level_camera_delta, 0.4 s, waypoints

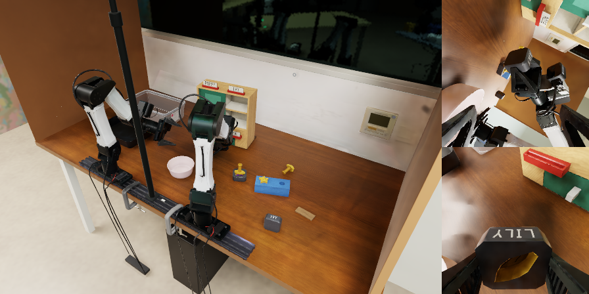R -53 818 1183, -37 63 68, 92 18 34, 60. L -209 776 1208, 94 28 -18, 33 -87 36, 87. Camera 901, 0 57 82, 100 1 0

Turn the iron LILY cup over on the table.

R571477507500486456459 L479506515524491515499
